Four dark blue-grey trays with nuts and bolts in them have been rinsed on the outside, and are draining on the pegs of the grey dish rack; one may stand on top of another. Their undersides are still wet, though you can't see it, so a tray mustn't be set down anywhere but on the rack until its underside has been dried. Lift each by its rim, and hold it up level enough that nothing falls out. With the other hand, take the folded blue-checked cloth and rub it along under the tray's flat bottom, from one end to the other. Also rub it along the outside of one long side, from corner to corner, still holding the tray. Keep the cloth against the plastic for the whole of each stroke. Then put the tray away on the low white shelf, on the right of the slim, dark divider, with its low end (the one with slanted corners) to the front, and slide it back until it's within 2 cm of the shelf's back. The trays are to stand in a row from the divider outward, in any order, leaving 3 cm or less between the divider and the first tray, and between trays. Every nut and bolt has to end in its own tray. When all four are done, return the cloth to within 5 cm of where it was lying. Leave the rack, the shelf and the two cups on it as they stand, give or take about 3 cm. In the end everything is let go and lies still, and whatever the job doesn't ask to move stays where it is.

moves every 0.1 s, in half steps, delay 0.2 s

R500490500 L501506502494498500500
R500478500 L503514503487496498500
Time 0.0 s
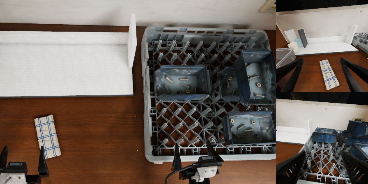C570 R558692276492507599600494508092 L438690269498514599600504501092

R499448503499498503500 L507528508472490497500
R499414504502498506500 L505530509463482495500
R503384510501494508500 L499528511456476493500
R506380513495490512500 L492526513456470493500
R525376519487480513494 L490524516459468490500
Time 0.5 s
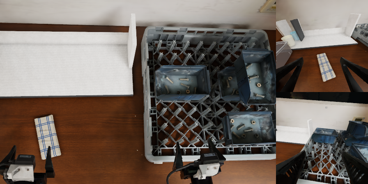C570 R560682277493514599600496508092 L442700270496541591600504502092

R537372524482470514494 L495524516460470488500
R547368529476456512491 L499524517460470486500
R543366530475440508494 L504524520460472486500
R551366536479436500490 L509524522461474483500
R565364544489436491492 L511526522463474483500
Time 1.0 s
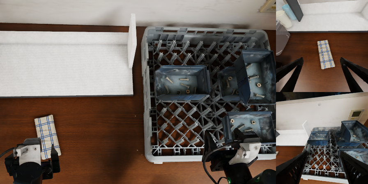C570 R575666282485540590598514510081 L442708272487570570599504514092

R585390557493448479488 L515528520462476481500
R607410566498460467492 L518528524464478478500
R619458571493478465488 L517520522472482479500
R631494573486494464491 L512514519479484481500
R631532567479510467489 L509504514491488486500
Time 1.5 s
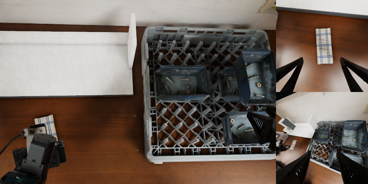C570 R594650293462559571593523530062 L444717275485589542597504526092

R632554563474522471493 L506498511497492490500
R624568559472532478490 L502494508500494494500
R618574559473540481493 L501494510501496496500
R594564545477538486494 L499494511
R567548533480532492500 L499494511
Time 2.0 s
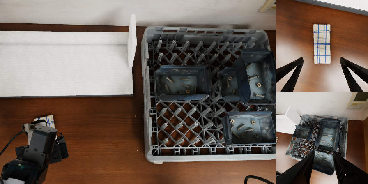C570 R620661307482575563598510516044 L445718275489592537596500529092

R535520522490520495500 L500496506
R518500515496512495500 L499498504
R506492513501506496500
R502490512
R497494511
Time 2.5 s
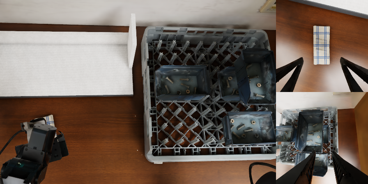C570 R629668310493582557600508502042 L445717277489592538595499530092

R498492513
R497494511
R500496506
hold
hold
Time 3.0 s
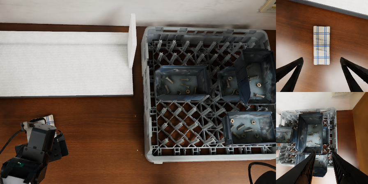C570 R629667311494581558600507501042 L445717277489592538595499530092

hold
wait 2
R497514511 L497512509
R499526521 L493524519
R493556536 L488546533
R487582544494502506500 L486562540
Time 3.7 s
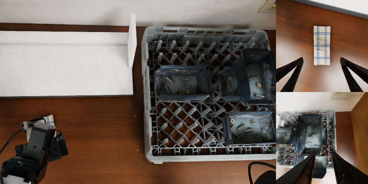C570 R630667314496580560600504502042 L445719278489592538595499531092

R486594542492502509500 L487570525497506503500
R486598536490504509500 L492570507495508504500
R490580522490504507500 L498556492495506504500
R490562514490504507500 L497550478492506502500
R492540502491504505500 L499534477494504502500
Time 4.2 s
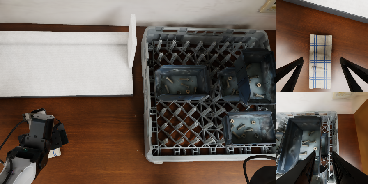C570 R628681324494579561600505502042 L443730287489591540595498532092

R494528496493502504500 L498522480494504502500
R497524490493502504500 L498516482494504502500
R498522492494502502500 L498516482
R498522492494502502500 L498516482
R497522490493502504500 L498514482
